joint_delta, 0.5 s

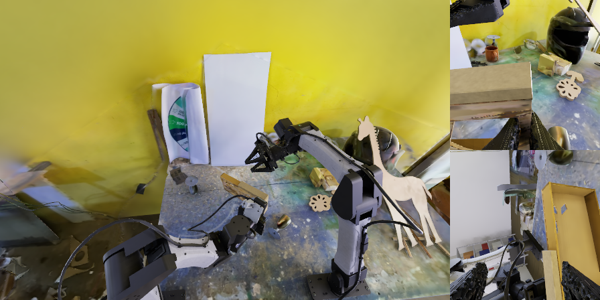R joints 14 117 111 -73 -64 13, 367 -58 254, -14 89 -43, 4 -43 -90, 64. L joints -65 97 38 50 -19 -7, 240 -88 178, 68 -72 -16, -71 -70 8, 10. Camera -59 71 810, 68 -5 -73, -9 -100 -2

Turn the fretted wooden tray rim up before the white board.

R500500500500500500501 L494566543697469532490
